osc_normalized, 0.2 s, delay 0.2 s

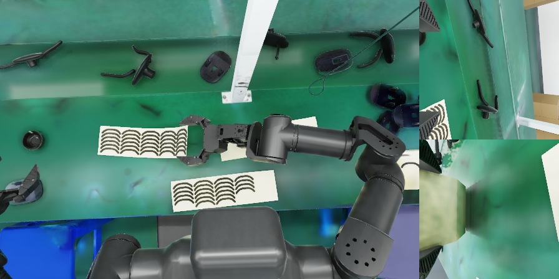R 331 132 78, 8 85 -52, -100 9 0, 102. L 281 556 216, 81 -26 -53, -30 -95 0, 108. Camera 158 34 1113, 17 -1 -99, -4 -100 0

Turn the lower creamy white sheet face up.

[-0.008, -0.080, -0.112, 0.000, 0.000, 0.000, -0.80, 0.000, 0.000, 0.000, 0.000, 0.000, 0.000, -1.00]
